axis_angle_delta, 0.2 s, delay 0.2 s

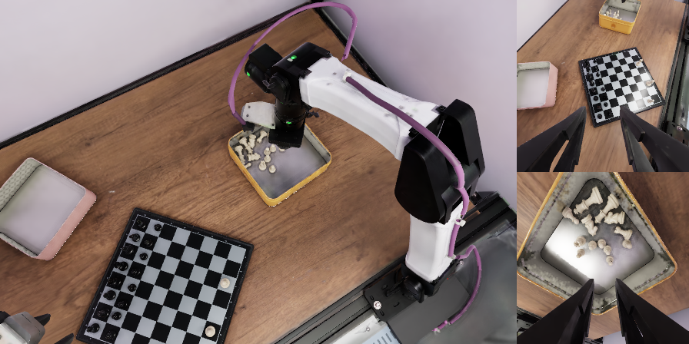R 392 -234 86, 0 -1 -100, 76 -65 0, 28. L 258 272 204, 27 -61 -75, -91 -42 1, 43. Camera 152 -9 750, 29 -19 -94, -52 -86 2

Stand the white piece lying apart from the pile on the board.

right position: 0.7 -0.8 -1.2; rotation: 0.20 0.15 0.97 1.3; gripper: 2.9
left position: 0.0 0.0 0.0; rotation: -0.22 0.92 -0.32 0.1
